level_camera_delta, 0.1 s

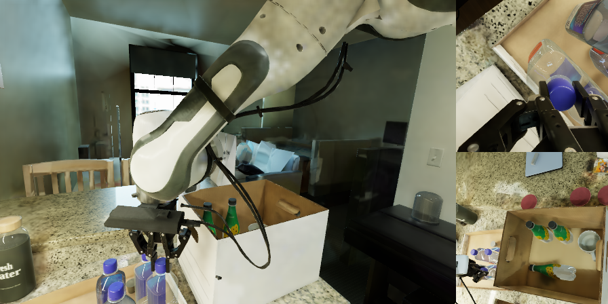R -138 356 445, 1 100 2, -100 0 9, 30. Camera 549, 1 19 98, 100 -4 0

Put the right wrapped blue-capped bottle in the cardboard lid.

R495518497498502500470
